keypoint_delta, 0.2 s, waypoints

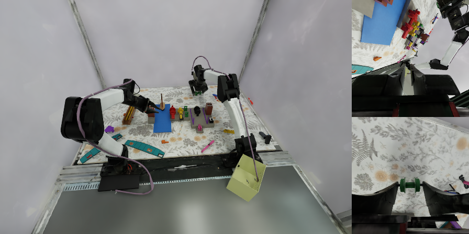R 173 662 981, -6 82 57, 96 -11 26, 72. L -106 536 631, 66 64 40, 42 -74 52, 17. Camera 707, 0 69 73, 100 0 0

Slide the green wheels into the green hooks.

R488460461503516461478508497 L503499499509486502508495497
